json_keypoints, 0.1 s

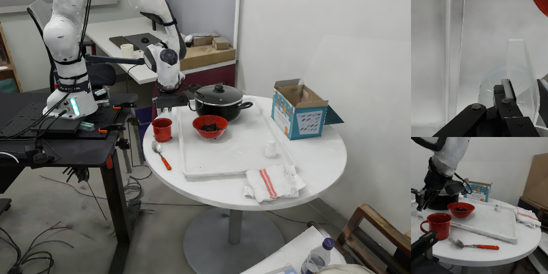R 355 108 88, -14 43 -89, -96 -26 3, 24. Camera 570 -1215 767, -2 85 -53, 100 3 1
{"arm": {"points": [372.1, 56.9, 195.8, 376.5, 113.7, 87.9, 334.1, 102.2, 89.0]}}

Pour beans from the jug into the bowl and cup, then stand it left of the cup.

{"arm": {"points": [373.2, 53.3, 185.9, 367.8, 105.9, 77.7, 348.3, 100.1, 77.7]}}
